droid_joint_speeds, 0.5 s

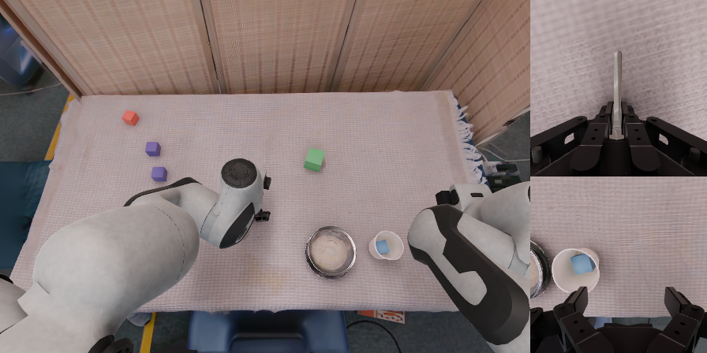R joints -35 -7 6 -149 0 145 -74, 382 -467 157, 2 -3 -100, 1 -100 3, 85. L joints -32 26 2 -129 -2 155 -58, 470 -14 20, 0 0 -100, -25 -97 0, 9. Camera 245 -70 858, 39 1 -92, 3 -100 0

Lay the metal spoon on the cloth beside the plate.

[0.00, 0.00, 0.00, 0.00, 0.00, 0.00, 0.00, 0.00, -0.21, -0.22, 0.03, -0.09, 0.01, -0.14, -0.43, 1.00]
